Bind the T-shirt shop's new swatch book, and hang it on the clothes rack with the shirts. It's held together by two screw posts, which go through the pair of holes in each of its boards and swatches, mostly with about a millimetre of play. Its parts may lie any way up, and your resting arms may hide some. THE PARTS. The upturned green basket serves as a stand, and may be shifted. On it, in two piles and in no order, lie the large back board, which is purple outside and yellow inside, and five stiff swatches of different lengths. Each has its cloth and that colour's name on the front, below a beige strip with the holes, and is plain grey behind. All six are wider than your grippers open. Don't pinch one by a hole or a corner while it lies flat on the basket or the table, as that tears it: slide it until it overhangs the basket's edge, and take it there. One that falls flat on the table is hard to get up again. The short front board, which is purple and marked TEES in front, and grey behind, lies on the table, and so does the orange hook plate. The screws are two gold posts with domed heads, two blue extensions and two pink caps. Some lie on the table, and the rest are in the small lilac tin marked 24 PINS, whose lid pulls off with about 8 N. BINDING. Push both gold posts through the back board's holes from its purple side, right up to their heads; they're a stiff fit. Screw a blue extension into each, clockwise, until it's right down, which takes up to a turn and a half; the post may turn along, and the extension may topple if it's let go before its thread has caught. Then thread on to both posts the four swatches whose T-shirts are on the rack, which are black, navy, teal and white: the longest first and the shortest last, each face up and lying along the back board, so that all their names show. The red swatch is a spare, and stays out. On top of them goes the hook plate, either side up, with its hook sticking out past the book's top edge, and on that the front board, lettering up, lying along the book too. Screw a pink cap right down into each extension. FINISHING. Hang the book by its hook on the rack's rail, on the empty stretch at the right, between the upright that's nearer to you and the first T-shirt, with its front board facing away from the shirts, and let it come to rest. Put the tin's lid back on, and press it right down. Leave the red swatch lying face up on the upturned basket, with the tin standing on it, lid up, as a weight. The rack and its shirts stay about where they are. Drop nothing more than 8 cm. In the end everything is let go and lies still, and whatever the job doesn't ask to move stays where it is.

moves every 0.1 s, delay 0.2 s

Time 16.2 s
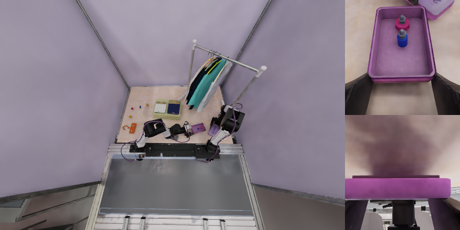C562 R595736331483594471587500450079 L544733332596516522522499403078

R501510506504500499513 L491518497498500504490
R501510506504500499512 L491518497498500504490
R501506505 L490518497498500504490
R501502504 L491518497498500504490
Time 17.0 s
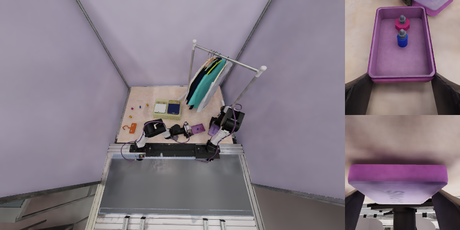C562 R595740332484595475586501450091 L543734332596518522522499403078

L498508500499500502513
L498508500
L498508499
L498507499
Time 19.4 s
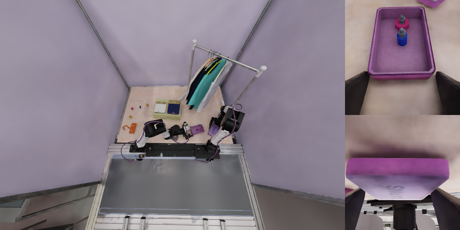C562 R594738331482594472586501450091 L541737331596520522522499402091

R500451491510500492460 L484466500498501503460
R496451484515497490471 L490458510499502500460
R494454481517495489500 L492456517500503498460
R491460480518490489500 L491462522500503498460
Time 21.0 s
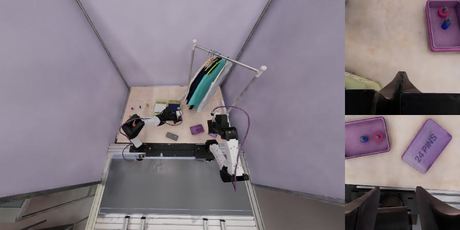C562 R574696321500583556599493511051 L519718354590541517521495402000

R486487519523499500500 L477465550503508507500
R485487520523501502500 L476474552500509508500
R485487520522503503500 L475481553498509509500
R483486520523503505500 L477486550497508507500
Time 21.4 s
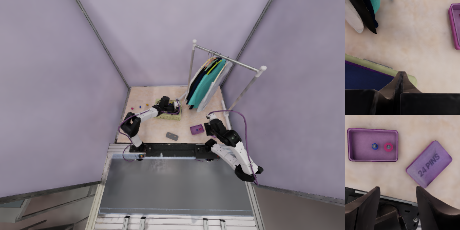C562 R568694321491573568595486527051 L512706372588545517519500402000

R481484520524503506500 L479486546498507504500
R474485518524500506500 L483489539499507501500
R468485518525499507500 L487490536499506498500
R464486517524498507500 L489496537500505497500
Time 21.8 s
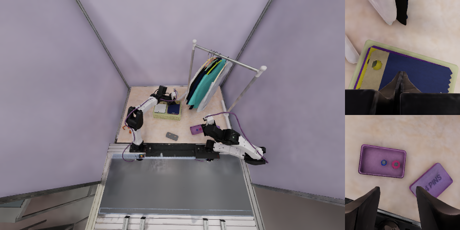C562 R561691324482560578592482536051 L504703391584553514517499402000

R460486516524498508500 L490501539501503496500
R467488514521499508500 L501507533502503495500
R475490512517500506500 L512511526502503495500
R485491510512502504500 L518507517503504495500
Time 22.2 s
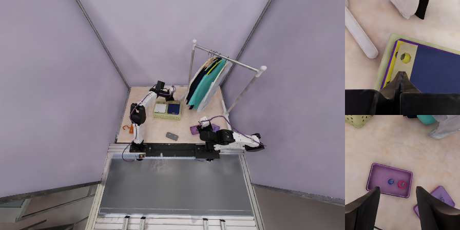C562 R551690326473546585588476541051 L499705403583554513517497401000

R490491508509503504500 L519501515504503495500
R492492506507503504500 L517491511505503495500
R493494505506502504500 L516484510507503494500
R494496504505502503500 L514482509507503494500
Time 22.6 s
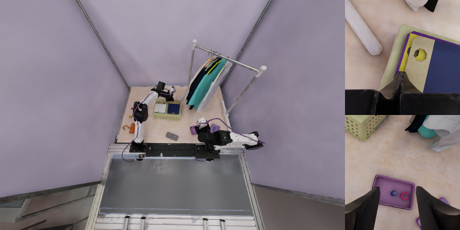C562 R548689328471538588588474540051 L500713407583555511517493402000

R494497504505502503500 L512483509506503494500
R495497503504502503500 L511483508505503494500
R496497502502501503500 L511483508505503494500
R497497501 L510486506505502495500
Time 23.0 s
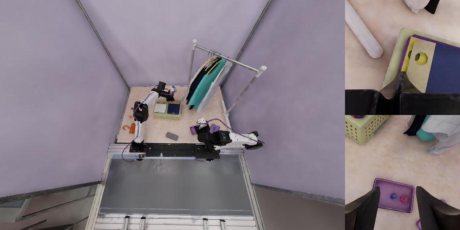C562 R547689328472535589589474538051 L501713408583554511517495402000

L507492503503502497500
L505497501
L503499499
hold
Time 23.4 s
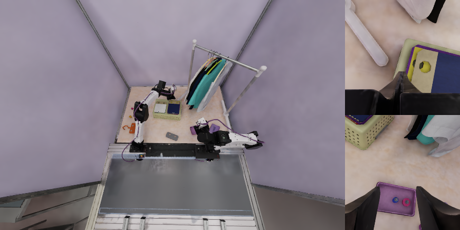C562 R546687329472533590589475537051 L503709410586550512515499401000

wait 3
L499501500
L499501500
L499502500
L499501500
hold
R489497502502499502500 L499503502501499500500
R478493505505498505500 L500504504502498499500
R465497511509498501500 L499511502
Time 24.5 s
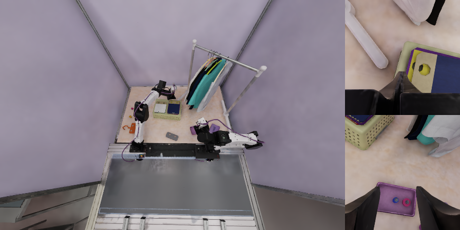C562 R546687329471533590589475537051 L504708410586550512514499401000

R457502516512497497500 L497520498500498501500
R464500514510498497500 L496519496
R462499515511498497500 L497511497500498501500
R459495515512498499500 L498507499
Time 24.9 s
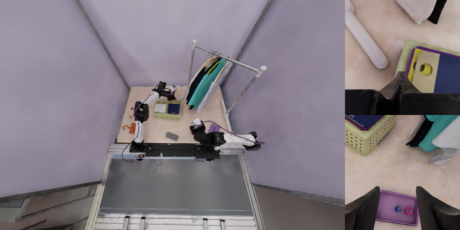C562 R539691332473528592587467536051 L504712409586549512515498401000

R461498514511499500500 L497507499500498501500
R460500516512500498500 L497504499
R460496517513501499500 L498501500
R460495519514503499500 L498501500
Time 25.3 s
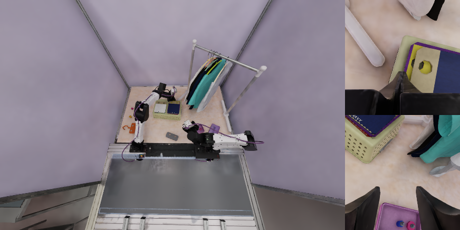C562 R528695336473524593581454535051 L504715409586550512515497401000

R460496519514503499500 L498501500
R462494518513504499500 L498501500
R465492517513504501500 L497501500
R465490517512505500500 L497501499
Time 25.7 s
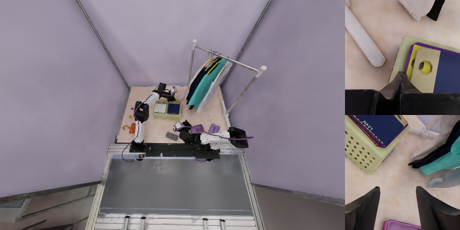C562 R516701341476518596573438530051 L504715409586549512515497401000

R462488518512505500500 L497501499
R459487519512506499500 L498498499
R459489519512506498500 L498498499
R462492518510506496500 L498498499
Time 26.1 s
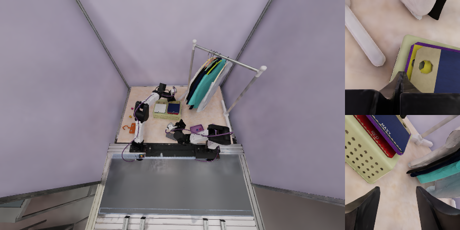C562 R507707346481512598564426521051 L504716409586550513516498401000

R466492516509506497500 L498498498
R471490513508505498500 L498498498
R480488509506504501500 L499499498
R484489507505503501500 L500498499
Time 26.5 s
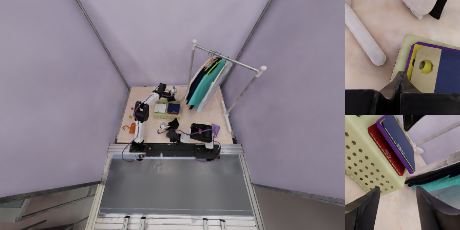C562 R496711351487506599554417512051 L503716409585550513516498401000

R486489507504503502500 L500498499
R484491507503503503500 L500498499
R485493506503502503500
R487493505502501503500
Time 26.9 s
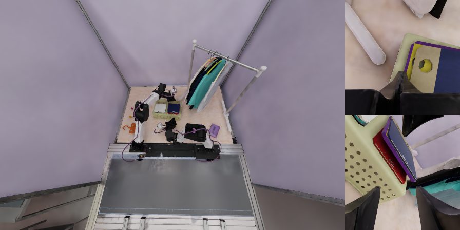C562 R492712353490503600550413507051 L503716409585551514517498401000

R489492505502501504500
R488492505502501504500
R487493505502501504500
R488494504502501503500
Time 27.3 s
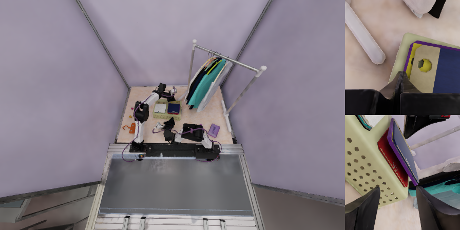C562 R489713354492502600547412505051 L503716409585551513517498401000

R491493503502500504500
R493491503502500505500
R493490502502500507500
R493490502502500507500
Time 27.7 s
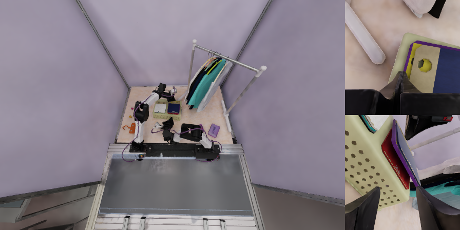C562 R488714354493502600544410504051 L503716409585551513517498401000

R493490502501499507500
R495491502501499506500
R497494501501499504500
R497495501501499504500
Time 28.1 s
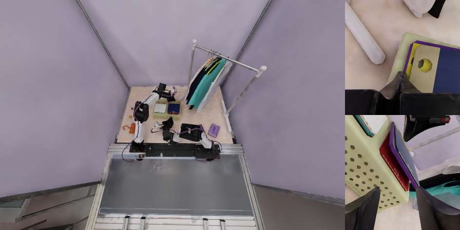C562 R487713355494501600546411503051 L503716409585551513517497401000

R497495501500499503500
R498497500
hold
hold
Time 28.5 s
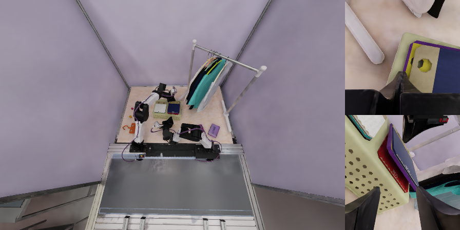C562 R486712355494500600549413503051 L503715409585551513517497401000

hold
hold
R500498500
R500497500
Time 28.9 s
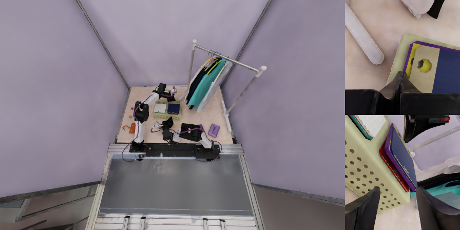C562 R486712355494500600549413503051 L503715408585551513516497401000

R500498500
hold
hold
hold
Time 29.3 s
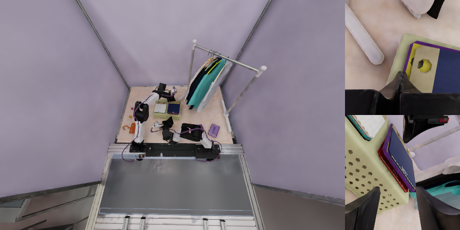C562 R486711355494500600549413503051 L503715408585551513516497401000

hold
L502498501
L503496501
L501497501501500500528
L500499500501500500528
L498500499500500500540
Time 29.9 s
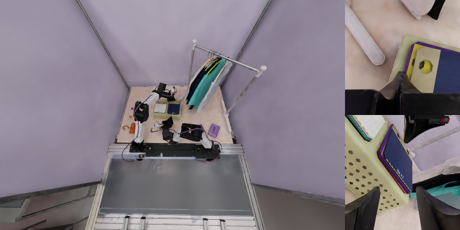C562 R486711355493500600549413503051 L503714409585550513516498401002

L497501499500500500532
L495500499500500500540
L495500498500500500530
L495501497500500500516
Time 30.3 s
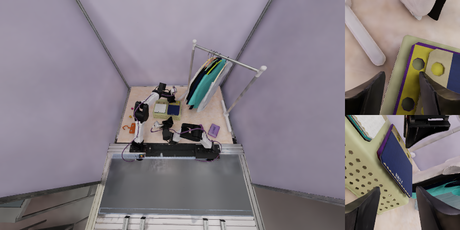C562 R486711355493500600549413503051 L503714409586550513516498401054

L494501497500500500505
L494501497
L494501497
L493498494497500501500
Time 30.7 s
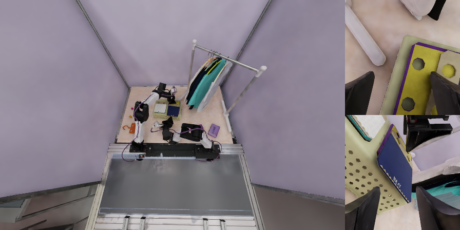C562 R486711355493500600549413503051 L503714409586550513516498401077

L491495491495501502500
L491483494496501502500
L491470498498501501500
L493463503502500499500
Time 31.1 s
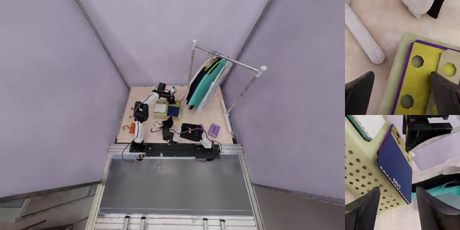C562 R486711355493500600549413503051 L502714408585551512516496401077

L493467503503500498500
L493481499
L496488499
L497491499
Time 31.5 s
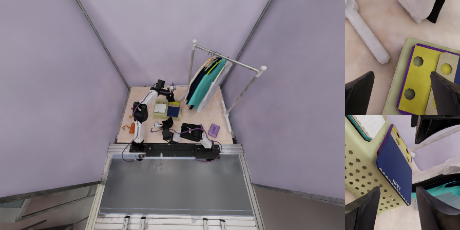C562 R486711355493500600549413503051 L501706410585550513516498401077

L498491499
L499491499
L499491500
L499492500
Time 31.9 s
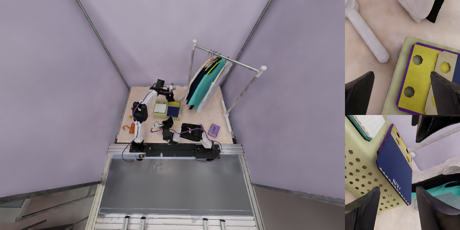C562 R486711355493500600549413503051 L500705409585551513516498401077

L499494500
L499497499
hold
hold
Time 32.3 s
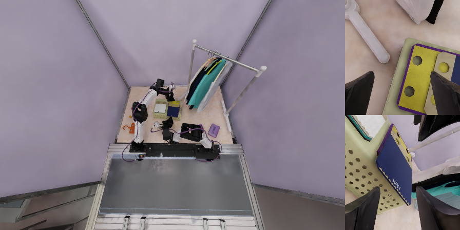C562 R486711355493500600549413503051 L500703409586550513516498401077

hold
hold
hold
R498500502502500494500 L501504502500500500475
R497500503503499487500 L503506504500500500475
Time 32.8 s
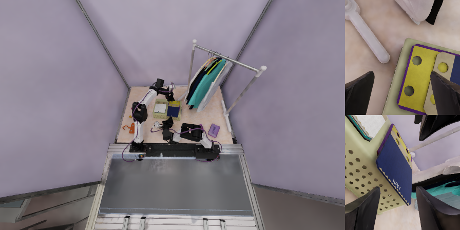C562 R486711355493500600549413503051 L500703409586550513516498401077

R494504505504499478492 L504509506500500500460
R491509506504498470492 L506513507500500500466
R489512508503498467492 L507518507500500501460
R487510508504497466500 L508524508499500501471
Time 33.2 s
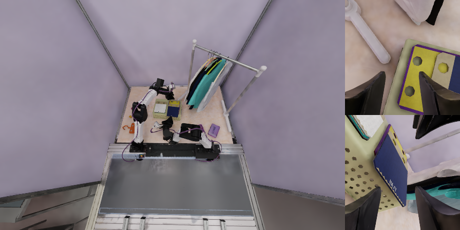C562 R486711355493499600539408502046 L500702410586549513516499401038

R488507510503497472500 L509528508498500501485
R489507511503497477500 L509531508
R492505513502498485500 L508531507497500502500
R493502515502499492500 L507528506497500502500
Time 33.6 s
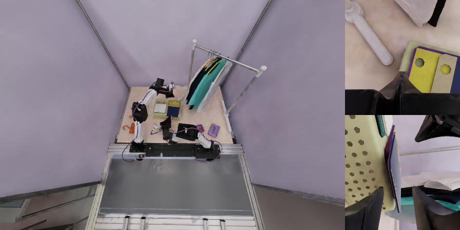C562 R485715358491499600509400500041 L501702411586549514516500401000

R494501515501499496500 L507528507499500501500
R495501514 L507530508
R494502509 L506537506
R493503505 L505545503497500502500
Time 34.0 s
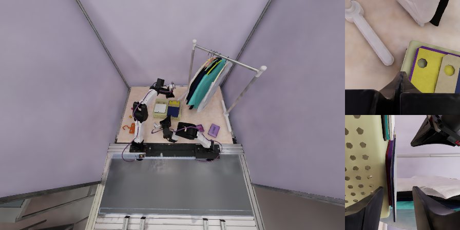C562 R485715362491499600500400499041 L501703412586549514516501401000

R492502502500499499483 L504549500495500502500
R492502501500499499483 L503549498494500503500
R492501501500499499474 L504543498494500503500
R492501501500499499485 L504539499494500503500
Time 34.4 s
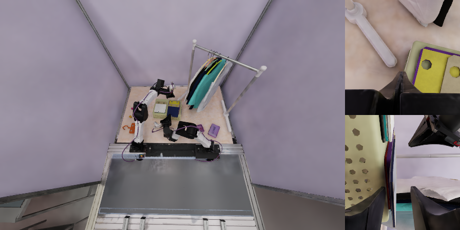C562 R486715364491499600500400499030 L501706413587548515516503401000

R494501501500499499480 L504537499495500502500
R495501500500500498490 L503537498495500503500
R495502500 L503536498495500503500
R496502500 L503535498494500503500
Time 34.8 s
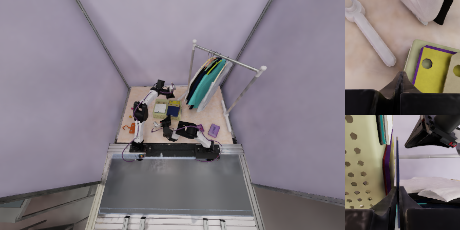C562 R485715364490499600500400499004 L501707413587548515516502401000

R496502500 L503532497495500503500
R496503500 L503523497496500502500
R497503500 L502509498
R498503499 L502497502
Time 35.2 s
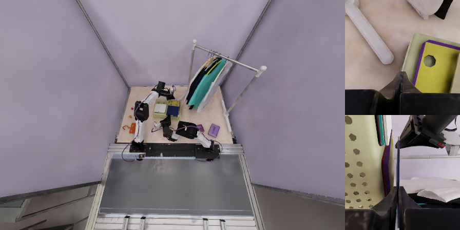C562 R485714364490498600500400498004 L502715412586550513516498401000

R499502499 L500495503
L499495502
L499496502
L499496502
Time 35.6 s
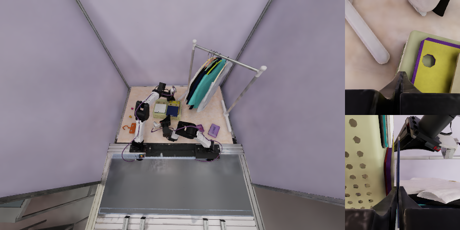C562 R484715364490499600498400499004 L502717412586550512515497401000

L500496501
L500496501
L500496501
L500496501
L500496501
L500496500
L500496501
L500496501
L500496500
L500496501
L500496501
L500496500
L500496500
L500497500
L500497500
L500497500
L500497500
L500497500
L500497500
L500497500
L500497500
R500497500500500499497 L500496500
R500494500499500497497 L500495500
R486495501498498496497 L498496500500500500529
R473494502497497495497 L497497499500500500529
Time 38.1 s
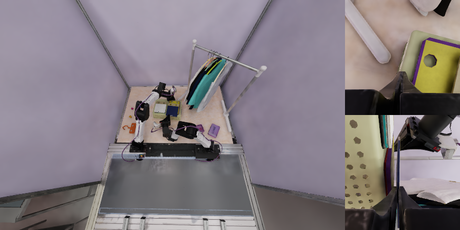C562 R484715364490499600498400499004 L502717412585551512516498401000

R458492503497496498497 L495499498499500500540
R452494503496495499497 L494501498499500500533
R449501503496495499497 L494503497499500500540
R450508503495494497497 L493505496498500501531
